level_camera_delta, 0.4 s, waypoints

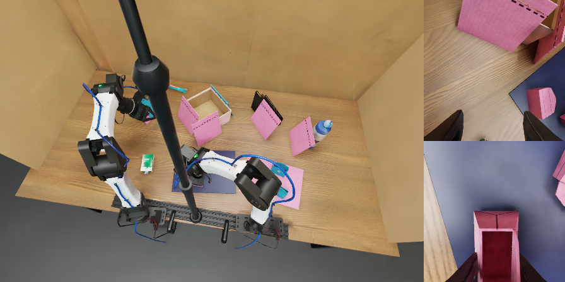R -62 950 303, -15 99 0, 21 3 98, 30. L -258 785 537, 52 82 23, 75 -31 -58, 47. Camera 1003, 1 89 46, 100 -1 0

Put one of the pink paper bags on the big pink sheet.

R489454508505500507491 L500500500500500500499
